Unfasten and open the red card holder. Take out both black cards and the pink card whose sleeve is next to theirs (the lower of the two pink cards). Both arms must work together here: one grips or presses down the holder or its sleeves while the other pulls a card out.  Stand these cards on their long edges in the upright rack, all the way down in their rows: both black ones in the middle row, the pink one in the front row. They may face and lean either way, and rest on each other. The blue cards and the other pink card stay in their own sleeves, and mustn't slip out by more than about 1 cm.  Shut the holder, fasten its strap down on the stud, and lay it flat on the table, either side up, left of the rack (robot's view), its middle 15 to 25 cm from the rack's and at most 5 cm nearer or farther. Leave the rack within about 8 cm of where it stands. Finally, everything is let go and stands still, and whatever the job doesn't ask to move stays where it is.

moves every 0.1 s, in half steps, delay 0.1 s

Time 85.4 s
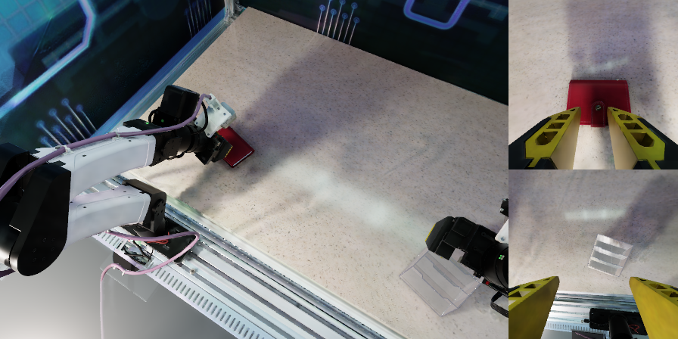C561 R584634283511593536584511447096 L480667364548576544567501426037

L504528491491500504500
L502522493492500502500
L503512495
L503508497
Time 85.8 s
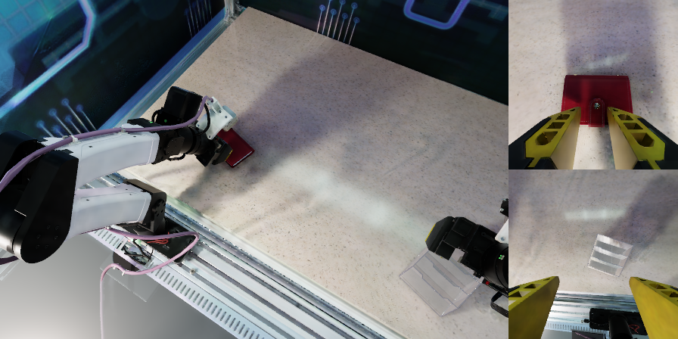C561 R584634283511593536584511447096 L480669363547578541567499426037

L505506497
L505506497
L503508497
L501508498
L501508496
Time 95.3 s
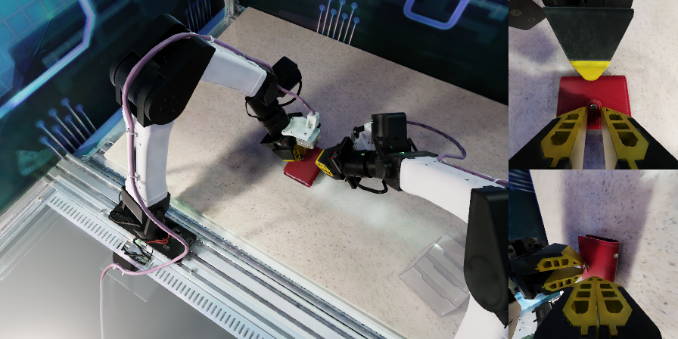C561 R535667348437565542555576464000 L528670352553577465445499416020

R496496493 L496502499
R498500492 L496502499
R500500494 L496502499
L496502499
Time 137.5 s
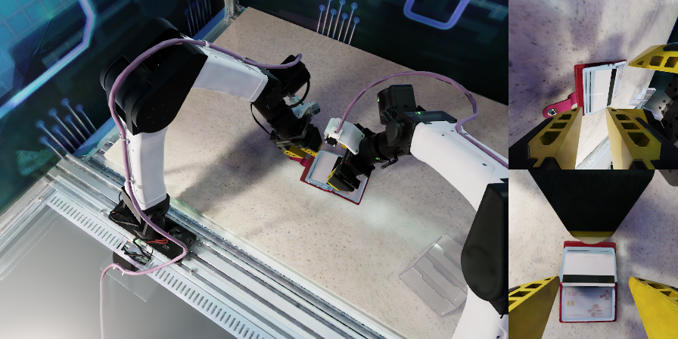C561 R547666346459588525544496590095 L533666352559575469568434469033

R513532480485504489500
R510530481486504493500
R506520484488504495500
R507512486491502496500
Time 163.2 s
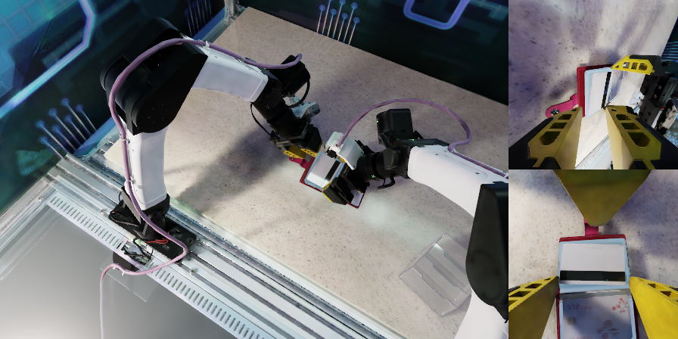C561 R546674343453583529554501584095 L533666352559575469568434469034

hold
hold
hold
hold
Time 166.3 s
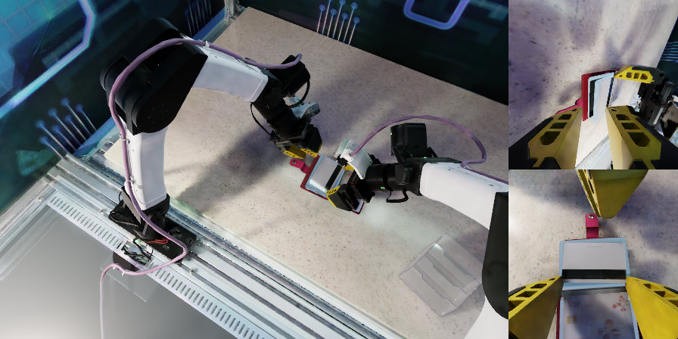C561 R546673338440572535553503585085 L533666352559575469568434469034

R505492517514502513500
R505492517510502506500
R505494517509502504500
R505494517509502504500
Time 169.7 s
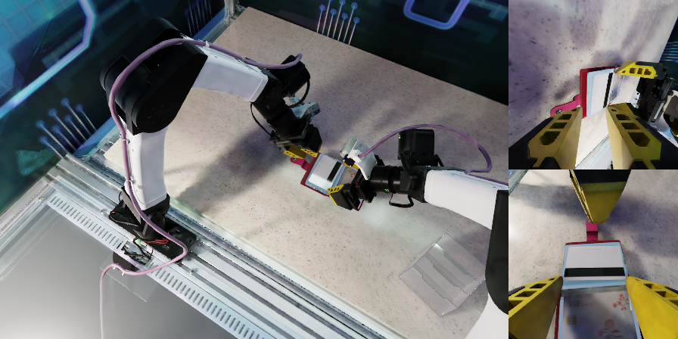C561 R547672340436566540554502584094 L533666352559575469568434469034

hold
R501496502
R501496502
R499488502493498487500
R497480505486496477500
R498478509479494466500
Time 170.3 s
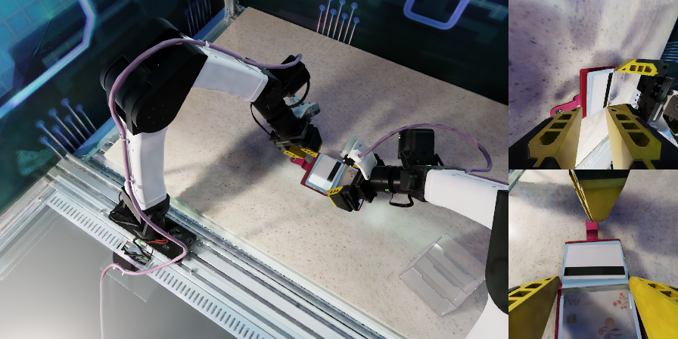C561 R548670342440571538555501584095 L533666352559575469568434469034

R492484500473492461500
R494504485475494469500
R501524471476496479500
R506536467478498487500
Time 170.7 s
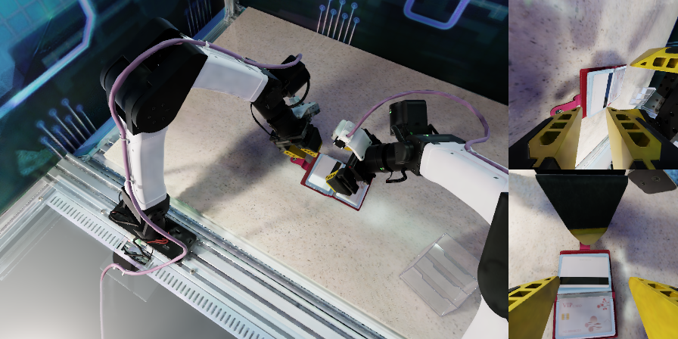C561 R546666345448578534552497585095 L533666352559575469568434469034

R504528476483498492500
R501520487488498495500
R500516492493498496500
R498512494495498497500
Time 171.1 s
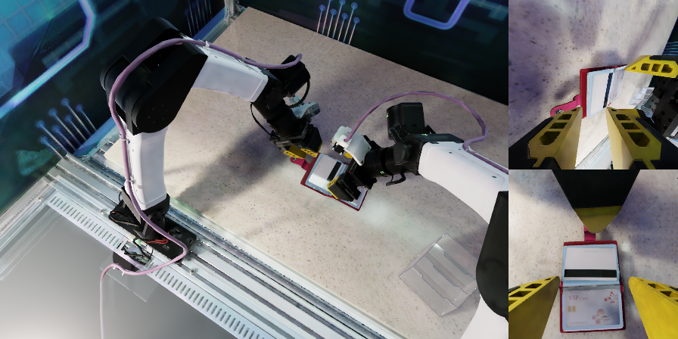C561 R547669342451582529552501585095 L533666352559575469568434469034

R497508497
R496502499
hold
hold
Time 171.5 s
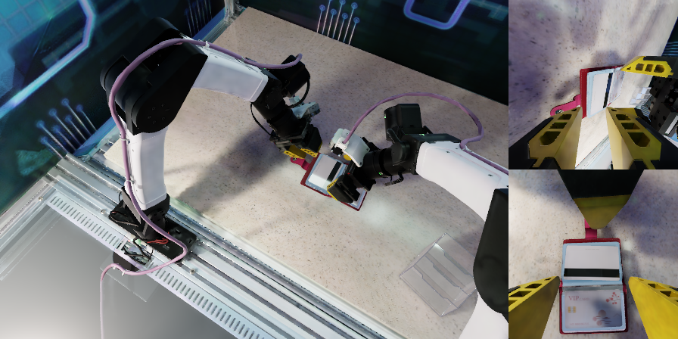C561 R547670342451583528552501586095 L533666352559575469568434469034

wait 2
R499504498
R499508496499502502500
R498512492
R499518490
R499520490
R499524490
R497526490
R498526492
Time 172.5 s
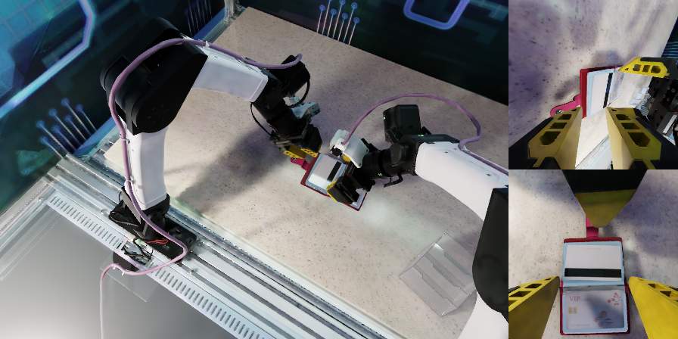C561 R547671341451583527552502586095 L533666352559575469568434469034

R498520494
R499516496
R499512496
R499512496
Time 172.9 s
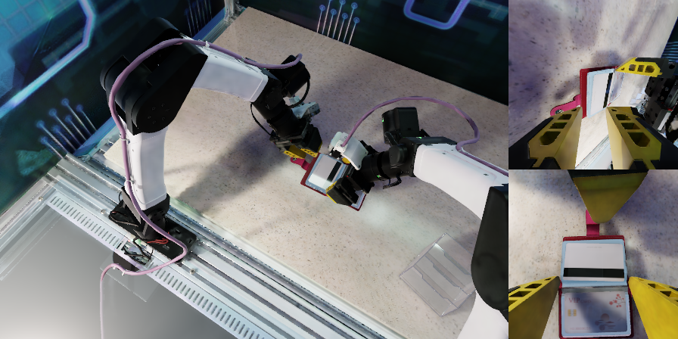C561 R547672341451583527552502586095 L533666352559575469568434469034

R498512494
R498512494
R499510496
R498504499
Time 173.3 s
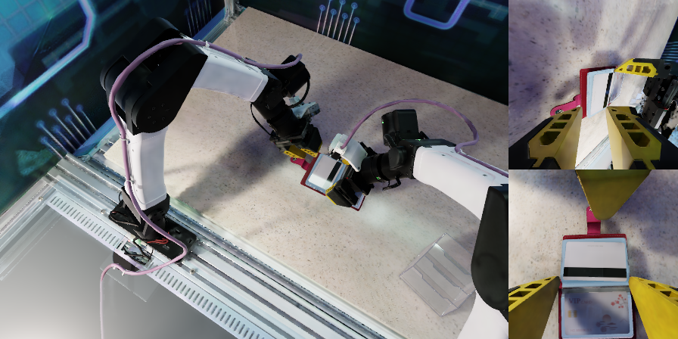C561 R547673340451583528552502586095 L533666352559575469568434469034

hold
hold
hold
hold
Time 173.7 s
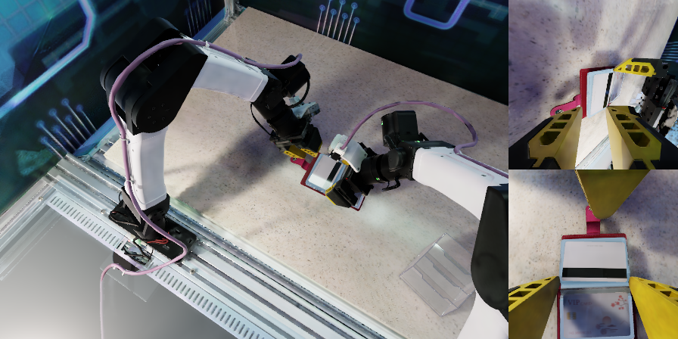C561 R547674341451583528552502585095 L533666352559575469568434469034

R499500498498502501495
R499500498498500501495
R499500496498500501495
R499500496500500500495
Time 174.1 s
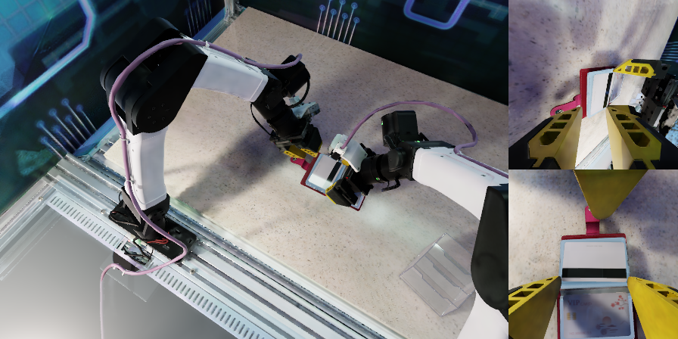C561 R547674341451583528553502585089 L533666352559575469568434469034

R499500496500500500495
R499500496498500501495
R499498496498500501495
R499498496498500501495
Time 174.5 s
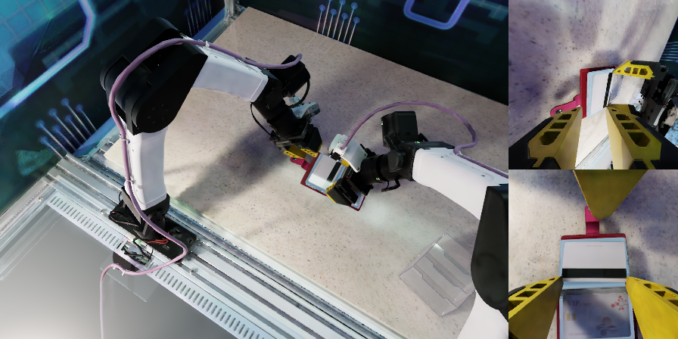C561 R547674341451582529553502585085 L533666352559575469568434469034

R499498496498500501495
R499498496498500501508
hold
hold
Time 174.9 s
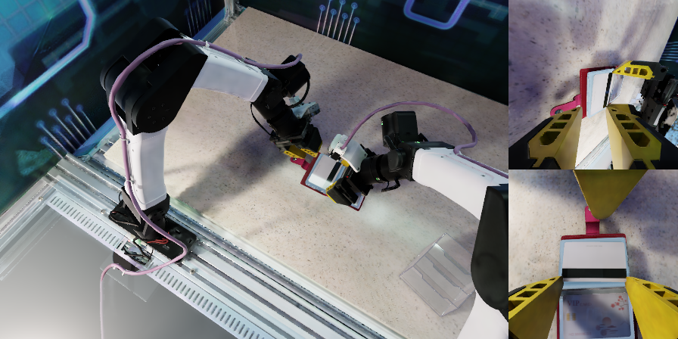C561 R547674341451582529553502585085 L533666352559575469568434469034

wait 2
R500496500
R500492500
R501490498502500499500
R501486498
R503484497
R503482497
R505480497504502501500
R509478494
R507478494
R508478498
R507478502
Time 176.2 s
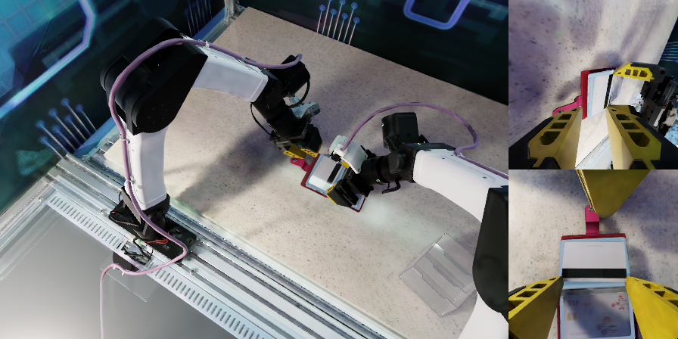C561 R547674340451582528553502585085 L533666352559575469568434469034

R507478502
R507478502
R507478502
R507480502
R503482505
R502486508
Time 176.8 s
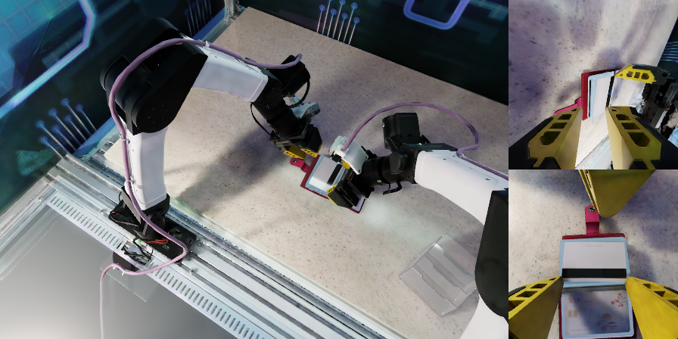C561 R547672339451583528553503585085 L533666352559575469568434469034

R502492508
R502494508
R502494508
R502496508
R502496508
R502496508
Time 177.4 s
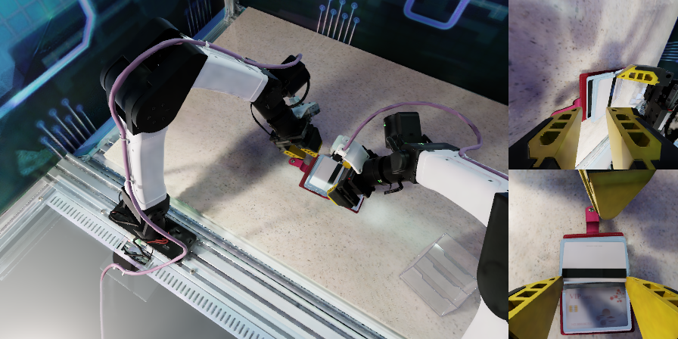C561 R547672339451582528553503585085 L533666352559575469568434469034

R502496508
R502496508
R502496508
R500496506
R500496506
R500496506
R500496506
R500496506
R499498504
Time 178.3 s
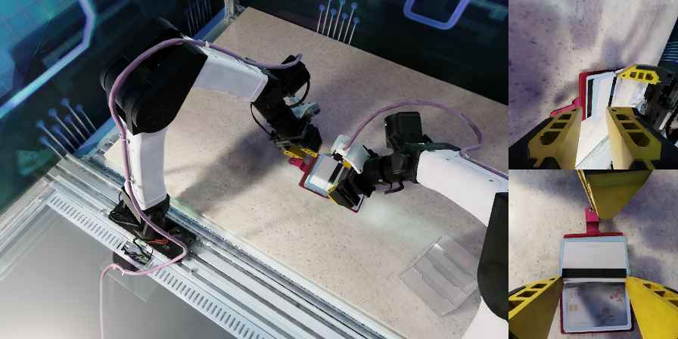C561 R547671339451582529553502585085 L533666352559575469568434469034

R501498504
R501498504
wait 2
L506500492502502499500
L511500487502504499500
L516500483502506499500
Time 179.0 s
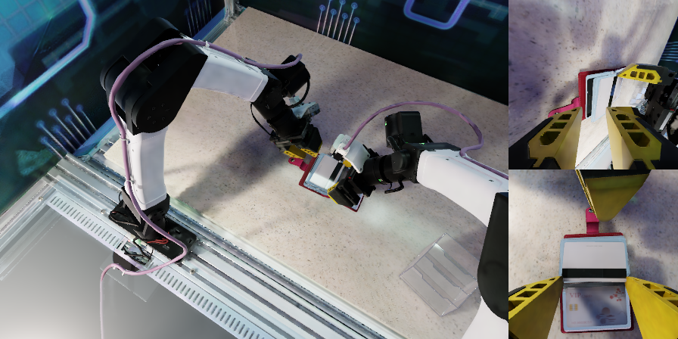C561 R547671339451582529553502585085 L533666351559575469568434469034

L518500481501506498500
L517500485501506498500
L518500489
L520500489501506498500
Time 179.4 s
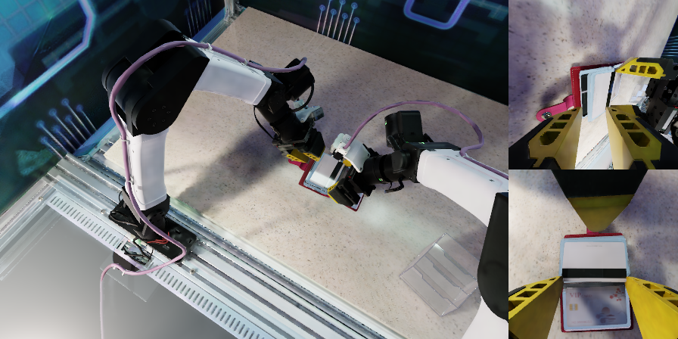C561 R547671340451582530553501585085 L534666348558575467567434467034

L522500488501506498500
L519500495
L518500499
L516500504
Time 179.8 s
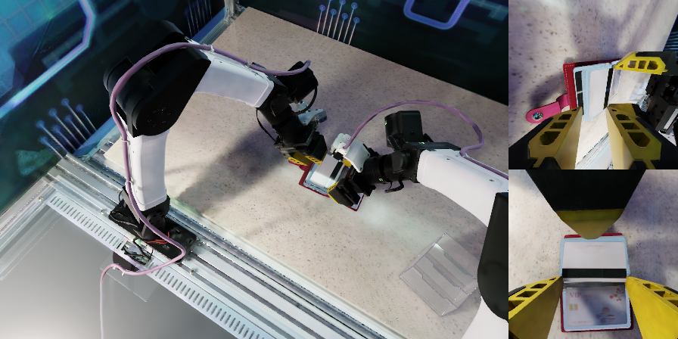C561 R547671340451582530553501585085 L535666346557575466566434465034

L516498504
L516498504
L515498502
L511500501
L506500500
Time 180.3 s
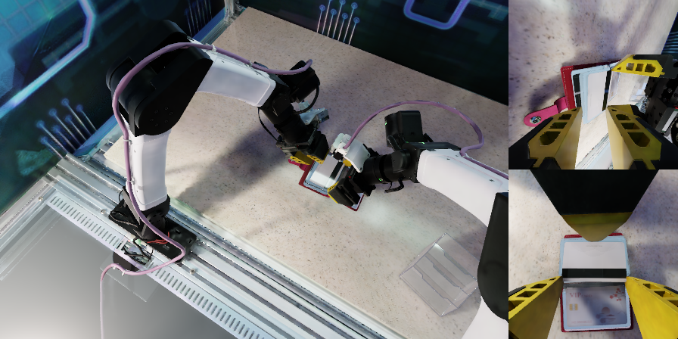C561 R547671340451582530553501585085 L536666347557575466566433464034

L505500503
L505498503
hold
hold
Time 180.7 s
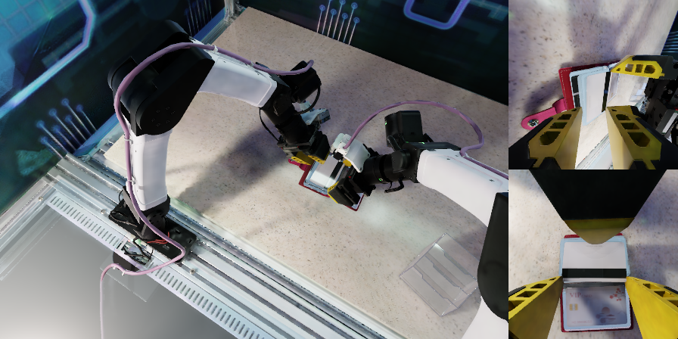C561 R547671340451582530553501585085 L537666347558574466565433464034

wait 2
L501504498
L503510497499500502500
L503512497
L503514497497502505500
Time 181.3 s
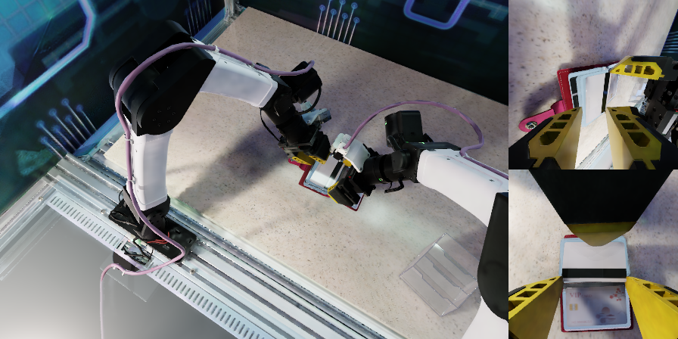C561 R547671340451582530553501585085 L537667347557574465565433464034

L503512497
L505512497
L502514493497502505500
L502516493
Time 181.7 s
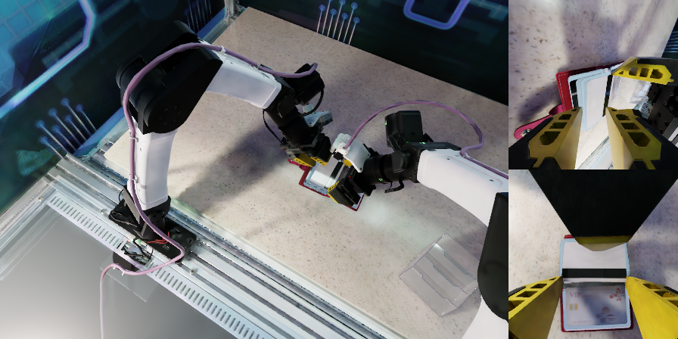C561 R547671340451582530553501585085 L538668346556575465566434465034

L504514493
L502514493499502504500
L502510493
L501508496
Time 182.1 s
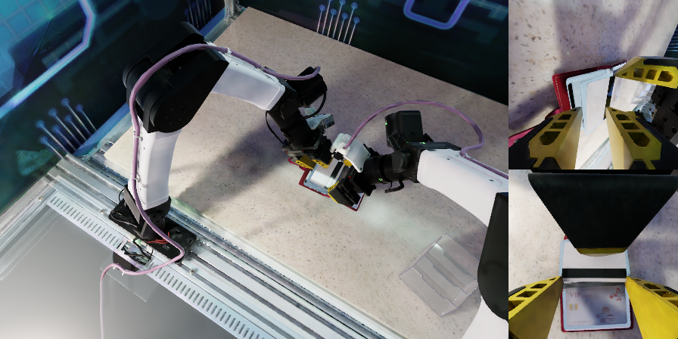C561 R547671340451582530553501585085 L540670346555575464566434464034

L497508497
L497508497
L497508497
L497508497
L497508497
L497506497
L497506497
L497506497
L497506497
R498500499503498503500 L497506497
R499498498504498509500 L497506497
R499498498508498514500 L495506497
R499498498511498520500 L495506497
R498498499516498523500 L499504496498500499500
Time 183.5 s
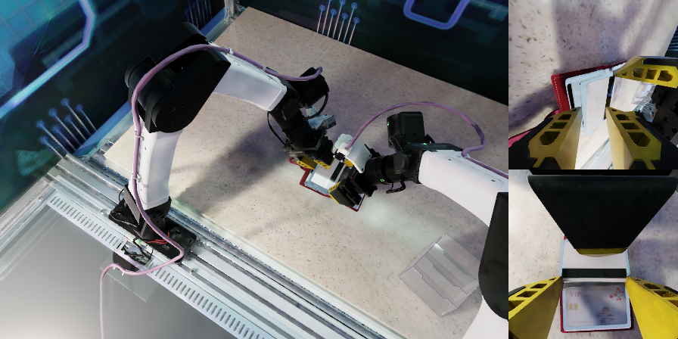C561 R548672339447579531553502585085 L540670346555575464566434464034

R498494499517498525500 L502502493498500494500
R497494497517498527500 L506502492498500492500
R497494497517498527500 L510502489499500490500
R497494497513498519500 L513502486499500490500
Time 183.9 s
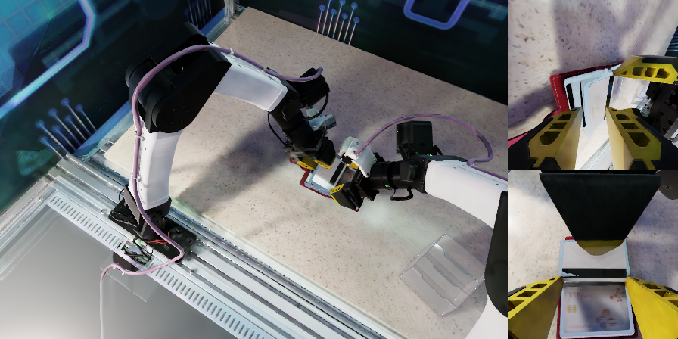C561 R548672339440571536553502585085 L540670345556575464566434464034

R496494499509498512500 L515504486499500490500
R496494499506498507500 L516510483500502492500
R494494500506498507500 L518514483502502491500
R494494500506498507500 L516520483502504491500
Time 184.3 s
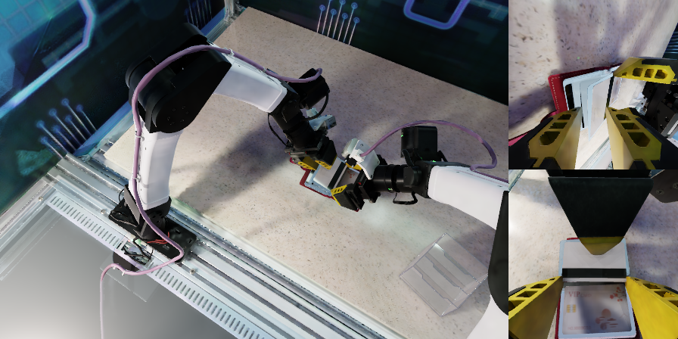C561 R549672339438569537553503585085 L541670345557574464566433466034

R492494500505498505500 L516526483502504491500
R494496500505500505500 L514530482502506491500
R496494499 L504540483
R496494499 L490550484
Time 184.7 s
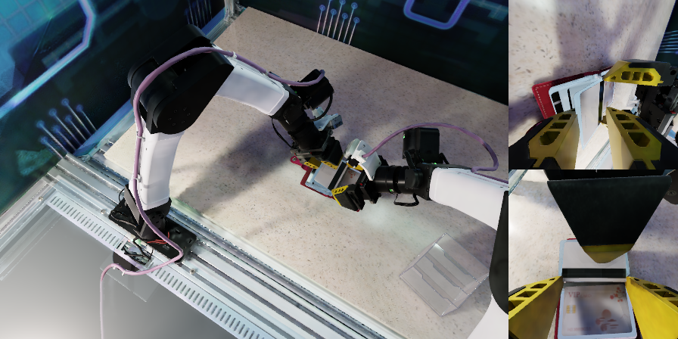C561 R549672339437567539554502584085 L545669345561571465561430463034

R496494499 L488554485495500505500
R496494501 L486554485496500507500
R496494501 L484554486496500509500
R496494501 L482554486499500511500
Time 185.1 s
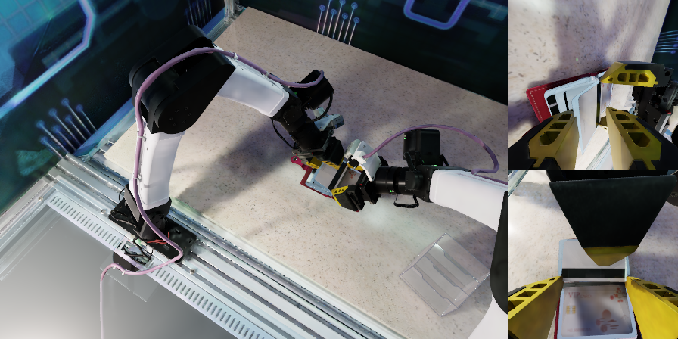C561 R549672339437567539554502584085 L546669345562570464560428464034

R496494501 L480554487499500511500
R496494501 L480554487499500511500
R496496501 L480554487499500511500
R496496501 L479554485499500511500
R496496501 L479554485499500511500
R498496501 L479554485499500511500
R498496501 L479554485497500511500
R496496501 L479554485497500511500
R498496501 L479554485499500511500
R498496501 L480554487499500511500
R498496501 L480554487499500511500
R498496501 L479554485499500511500
R498496501 L479554485499500511500
R498496501 L479554485499500511500
R498496501 L479554485497502511500
R498496501 L479554485497502511500
R498496501 L479554485499502511500
R498496501 L480554487499500511500
R498494501 L480556487499500511500
R498492501 L480556487499500511500
R498490501 L479554485499500511500
R498488501 L478554485497500513500
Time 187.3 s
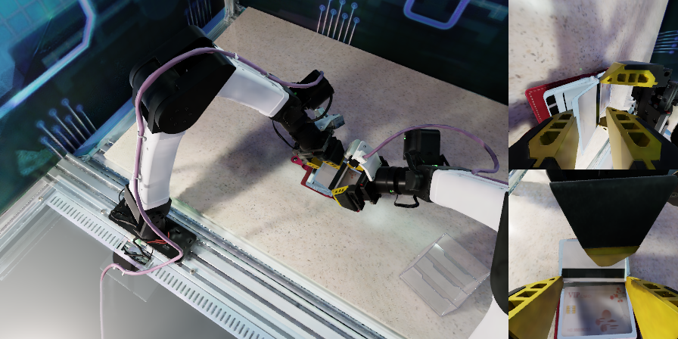C561 R549672339437567539554502584085 L546668345563569464558427464034

R498488501504498501500 L478554485497500513500
R498486501 L478554485497500513500
R498486501 L476554486499500513500
R496486501 L476556486500500515500
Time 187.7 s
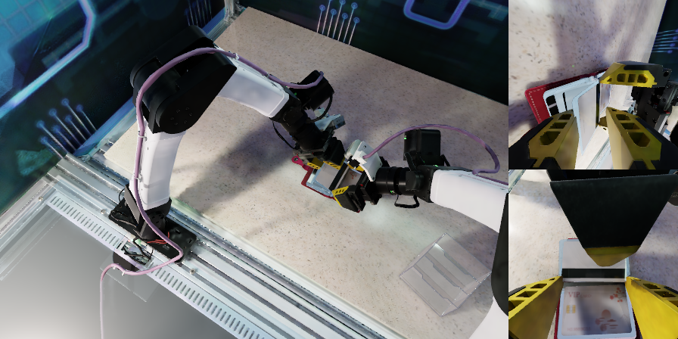C561 R550672339438568539555502584085 L547668344563568463558427464034

R497486503505498503500 L476554488500500515500
R497486503505498503500 L474556488500500515500
R495486503505498503500 L474556488500500515500
R495488503505498503500 L474556488500498515500
R495488503505496503500 L474556488500498516500
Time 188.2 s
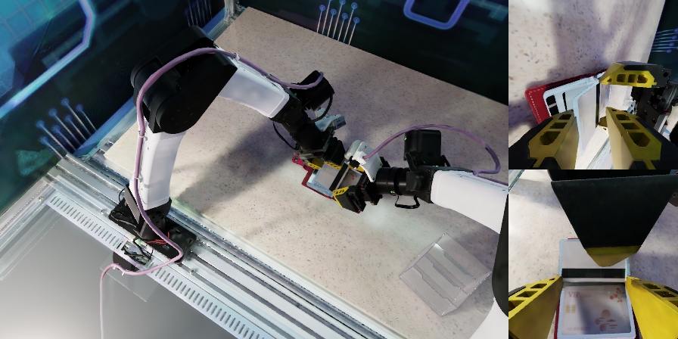C561 R550672338438568539555502584085 L547668344564567462557426464034

R495488505505496503500 L472556489500498516500
R495488505505496503500 L473556491500498516500
R495492505 L473556491500498516500
R495494505 L473556491500498516500
R495494505 L473556491500498516500
R495494505 L473556491500498516500
R495494505 L473556491500498516500
R495494505 L473556491500498516500
R495494505 L473556491500498516500
R495494505 L473556491500498516500
R495494505 L472556489500498516500
R495494505 L473556491500498516500
R495494505 L473556491500498516500
R497494505 L473556491500498516500
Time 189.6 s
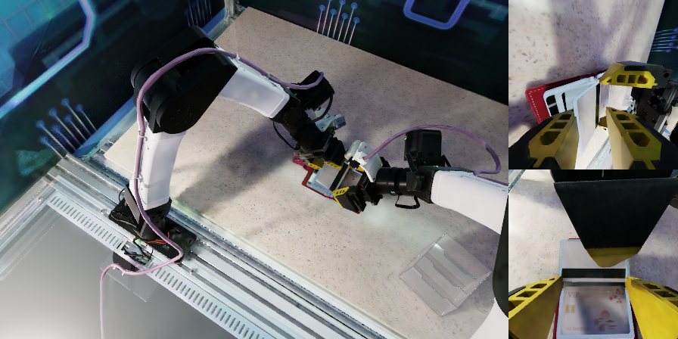C561 R550671338438568539554501584085 L547668344564567462557426464034

R497494505 L473556491500498516500
R497498505501500504514 L473556491500498516500
R497502505499500502500 L473556491500498516500
R506516500493506498495 L473556491500498516500
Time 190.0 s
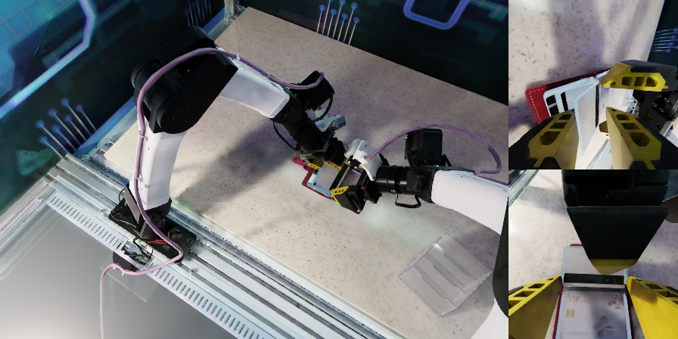C561 R545663342430558541547494588095 L547668344564567462557426464034

R530566482472518487495 L471556491500498516500
R543602468458524482495 L471556491500498516500
R547610465453526479500 L473556491500498516500
R549612467453528477500 L473556491500498516500
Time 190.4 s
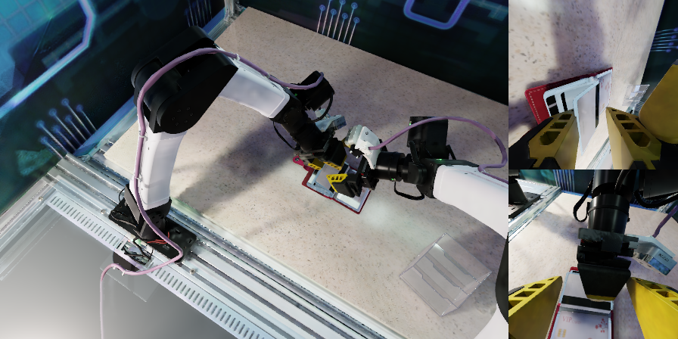C561 R543657343425551542543488590086 L547668344564567462557426464034

R550614468453528477500 L473556491500498516500
R550614468452528475500 L473556491500498516500
R548612469454528475500 L471556491500498516500
R544602470459526476500 L471556491500498516500
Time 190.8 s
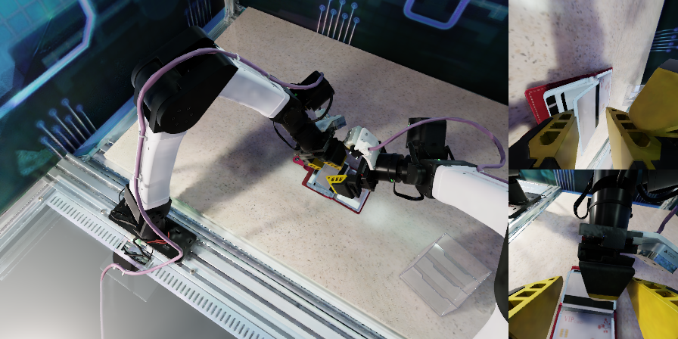C561 R543662342426554540545495589086 L547668344564567462557426464034

R540574479471522477500 L473556491500498516500
R536544495484516477500 L473554491500498516500
R530526505493512479500 L471556491500498516500
R529522507495512481500 L471556491500498516500
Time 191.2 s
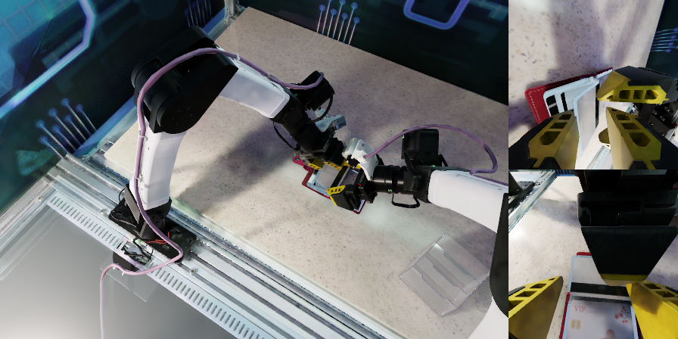C561 R544668339429559537548503588086 L547668344564567462557426464034

R526522506495510483500 L473556491500498516500
R526520506495510483500 L473556491500498516500
R524520504495510483500 L471556491500498516500
R524520504495510483500 L471556491500498516500
R524520504495510483500 L471556491500498516500
R517508502496510485500 L471556491500498516500
R509496502496510485500 L473554491500498516500
R513492503494510485510 L473556491500498516500
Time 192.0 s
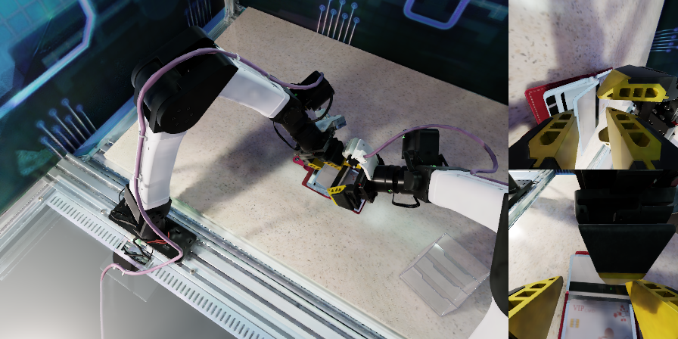C561 R545668339430560538549503587086 L547668344564567462557426464034

R519486501496508485510 L471556491500498516500
R522486505498508486506 L471554491500498516500
R519488508501506487500 L473554491500498516500
R517488508501504487500 L473556491500498516500
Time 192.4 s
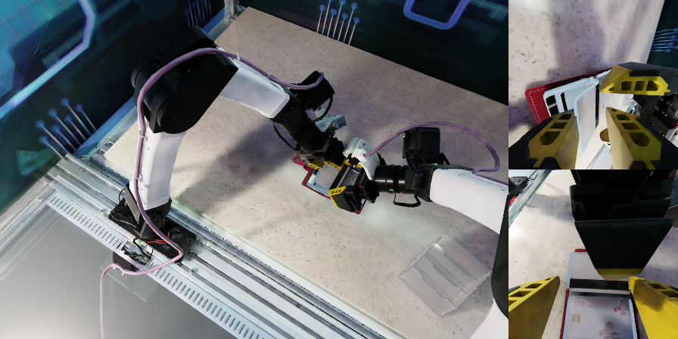C561 R546668338432563537551504586095 L547668344564567462557426464034

R517488508503504489500 L471556491500498516500
R515488509503504489500 L471556491500498516500
R513486509505502488500 L473556491500498516500
R511486510506502490500 L473556491500498516500
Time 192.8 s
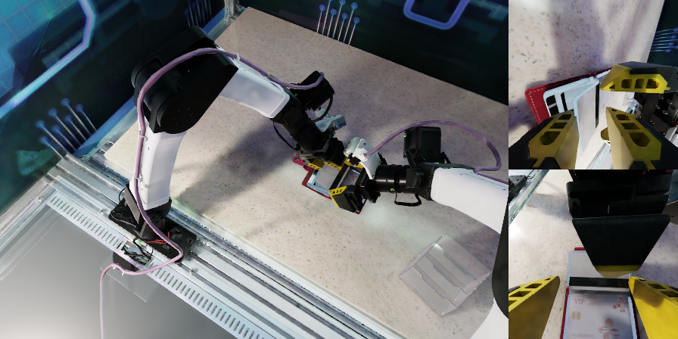C561 R547668338432564537551505586095 L547668344564567462557426464034

R511486510506502490500 L471556491500498516500
R509484510506502492500 L471556491500498516500
R505482511507500494500 L471556491500498516500
R503482512509500496500 L471556491500498516500
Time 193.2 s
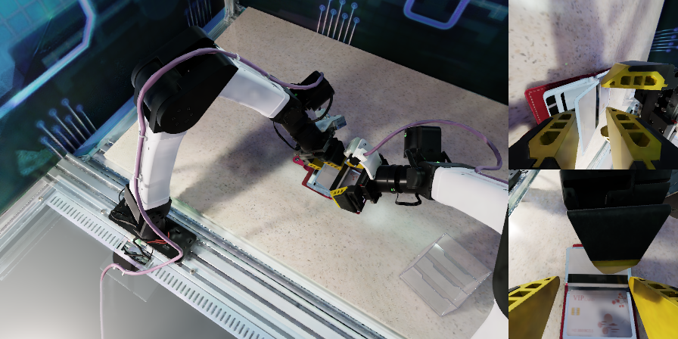C561 R548669338436568536553505584095 L547668344564567462557426464034

R499482511510498499500 L471556491500498516500
R496484509508498500500 L471556491500498516500
R496486507507498502500 L471556491500498516500
R496490507507498502500 L471556491500498516500
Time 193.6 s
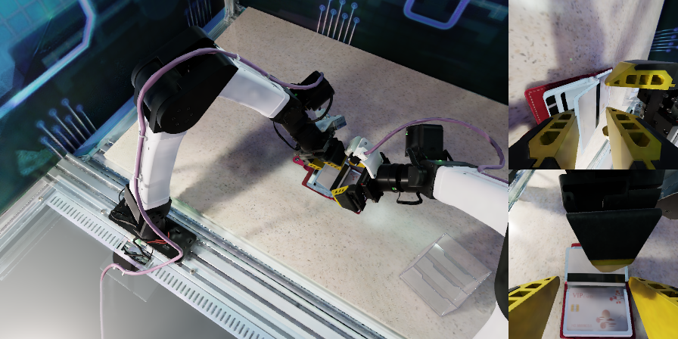C561 R549668338437568537554503584095 L547668344564567462557426464034

R496492507505498503500 L471556491500498516500
R496492507505498503500 L471556491500498516500
R495492505 L471556491500498516500
R495494505 L471556491500498516500
